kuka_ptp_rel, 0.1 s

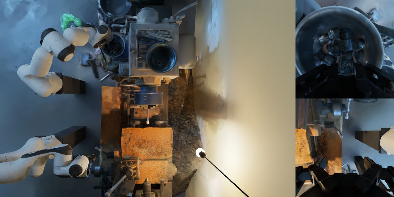R joints 0 -39 -1 -154 0 111 45, 321 -253 309, -5 1 -100, -100 1 5, 85. L joints 47 45 -7 -118 1 164 124, 442 602 -77, 7 -5 -100, -79 61 -8, 24. Camera 689 141 1981, 3 0 -100, 100 1 3

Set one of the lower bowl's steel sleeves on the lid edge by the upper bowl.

L: PTP_REL {A1 0.05, A2 -0.40, A3 -0.03, A4 -0.51, A5 -0.01, A6 0.16, A7 0.01}
L: GRIP(0.4)
